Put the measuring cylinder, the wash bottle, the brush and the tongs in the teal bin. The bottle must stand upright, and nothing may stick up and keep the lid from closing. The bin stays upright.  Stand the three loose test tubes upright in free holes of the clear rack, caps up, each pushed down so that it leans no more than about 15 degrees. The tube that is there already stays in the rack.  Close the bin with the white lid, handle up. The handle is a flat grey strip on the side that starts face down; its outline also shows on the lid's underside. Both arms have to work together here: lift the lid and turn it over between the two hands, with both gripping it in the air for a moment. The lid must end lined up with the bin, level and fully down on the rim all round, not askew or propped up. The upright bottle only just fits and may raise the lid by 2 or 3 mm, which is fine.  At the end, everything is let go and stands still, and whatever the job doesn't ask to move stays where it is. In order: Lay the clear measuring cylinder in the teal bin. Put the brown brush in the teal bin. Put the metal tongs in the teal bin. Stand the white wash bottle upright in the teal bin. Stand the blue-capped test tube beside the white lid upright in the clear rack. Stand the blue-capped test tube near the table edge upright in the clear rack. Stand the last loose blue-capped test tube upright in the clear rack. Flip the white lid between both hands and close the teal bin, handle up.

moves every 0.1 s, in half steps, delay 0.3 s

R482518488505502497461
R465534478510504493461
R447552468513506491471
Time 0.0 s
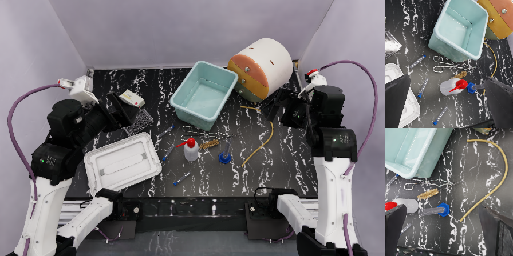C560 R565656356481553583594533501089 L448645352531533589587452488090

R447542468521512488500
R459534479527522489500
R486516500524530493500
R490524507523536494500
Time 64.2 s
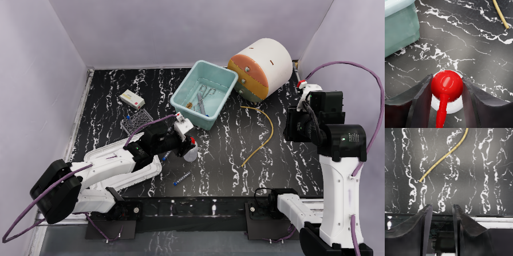C560 R574662340499576565600500502027 L500700354580538547551501414033

L502384557491508511490
L509408566488512515490
L514416575490514514490
L518444580493514512490
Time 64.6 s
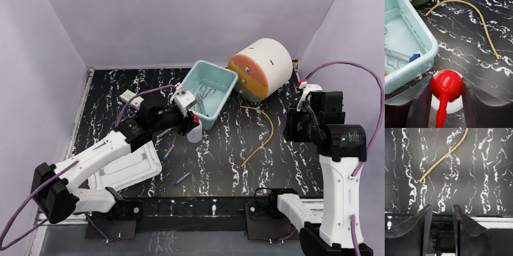C560 R574662340499576565600500502027 L503672363581535548551500414033

L518468577497512509490
L518488570497512507490
L521494573501512504490
L522492579503512501490
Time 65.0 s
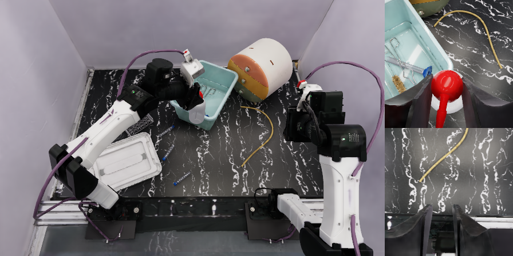C560 R574662340499576565600500502027 L507660377580541544549498413033

L523492584506512498490
L523498584506512498490
L525504582508510497490
L525506582508510497490
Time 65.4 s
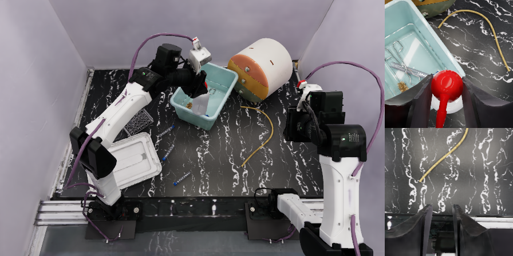C560 R574662340499576565600500502027 L512662389580546539546496411033

L523514581509510496490
L522516582511510495490
L518522580511510495490
L509510557509508496490
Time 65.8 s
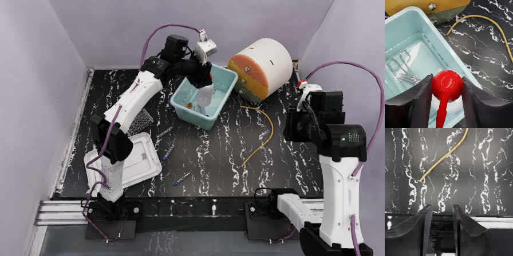C560 R574662340499576565600500502027 L517666402580547537544495410033

L510516551512508492490
L511524548512506492490
L516528559515506487490
L514522556517506489490
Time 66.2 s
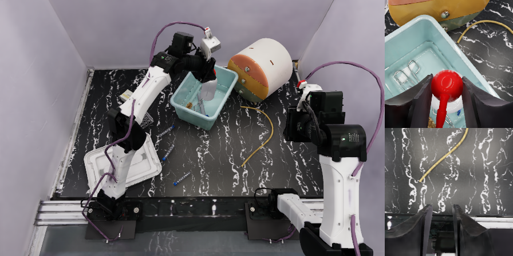C560 R574662340499576565600500502027 L521673413581547536543496410033

L515534555518504488490
L515536548520502484490
L519538545524502481490
L520540537524502481490
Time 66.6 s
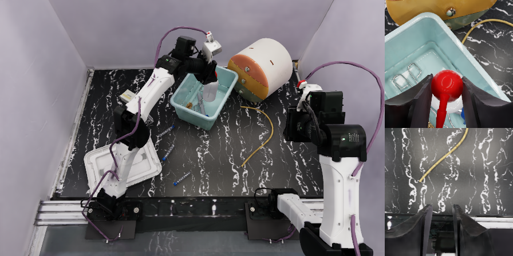C560 R574662340499576565600500502027 L523682418581547535542495409033

L521510534527502479490
L523498530527502479490
L521492524522502483490
L522490519519502485490
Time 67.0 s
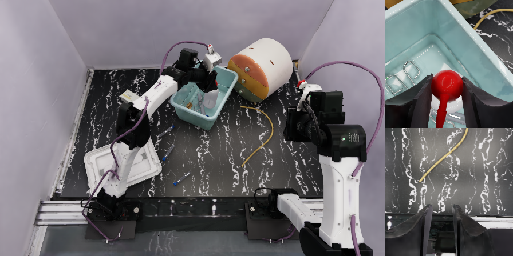C560 R574662340499576565600500502027 L525698421581546535542494409033

L520494515515502487490
L516504513513502491490
L516512509512502492490
L514514507510502493490
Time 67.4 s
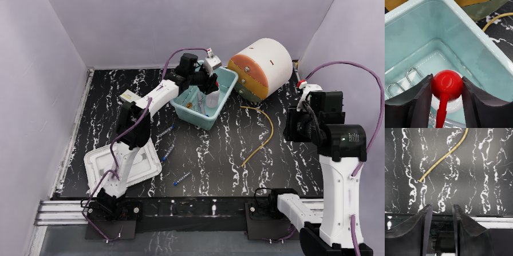C560 R574662340499576565600500502027 L526701423583541538542498409033

L513512505508502494490
L513508508508502494490
L512512507508502494490
L509512506507502496490
